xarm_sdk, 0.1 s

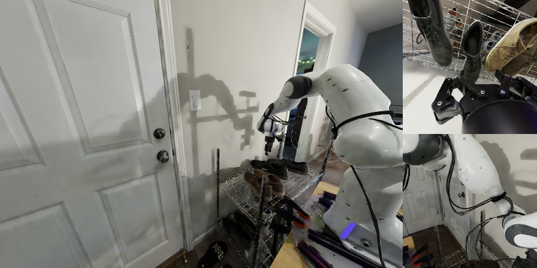R 484 -407 52, 0 3 -100, -19 98 3, 87. Camera 55 600 525, 79 -54 -27, -57 -82 -4
arm.set_servo_cartesian([483.6, -406.5, 52.0, 178.4, 0.0, -169.3])
arm.set_gripper_position(847)

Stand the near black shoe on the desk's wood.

arm.set_servo_cartesian([484.2, -417.5, 37.6, 179.7, -0.1, -171.2])
arm.set_gripper_position(850)
